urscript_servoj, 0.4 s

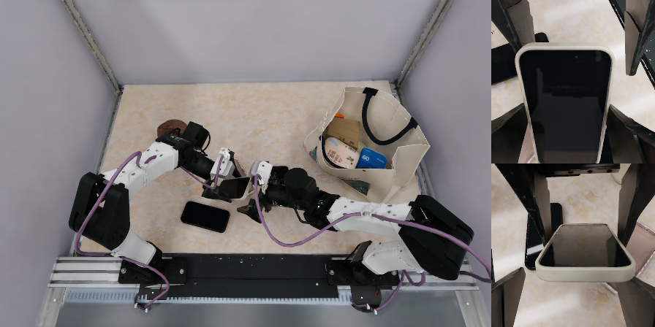R joints 54 75 28 31 -18 -4, 188 28 146, 30 92 -26, 95 -32 -3, 86. L joints -25 90 60 -47 62 79, 214 63 140, -29 -85 -44, -94 34 -5, 75. Camera -163 -5 955, 49 4 -87, 1 -100 -4
servoj([0.9374, 1.3097, 0.4969, 0.5428, -0.3066, -0.0697]) # right
rq_move(0) # right
servoj([-0.4294, 1.5624, 1.0446, -0.8278, 1.0858, 1.3811]) # left
rq_move(32) # left

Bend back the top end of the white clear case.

servoj([0.9354, 1.2320, 0.5316, 0.4267, -0.2789, -0.1014]) # right
rq_move(1) # right
servoj([-0.4290, 1.5578, 1.0337, -0.8626, 1.0593, 1.3648]) # left
rq_move(78) # left
